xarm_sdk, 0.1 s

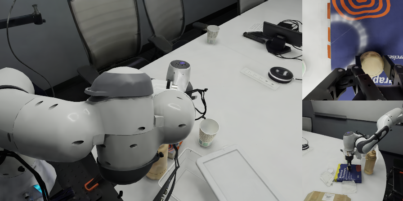R 563 -54 69, -3 2 -100, -40 91 3, 39. Camera 55 -498 888, 47 54 -70, 75 -66 0
arm.set_servo_cartesian([563.4, -54.5, 69.2, 178.3, -1.0, -156.2])
arm.set_gripper_position(377)

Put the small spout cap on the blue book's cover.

arm.set_servo_cartesian([567.1, -51.7, 59.3, 179.7, 0.0, -156.7])
arm.set_gripper_position(582)
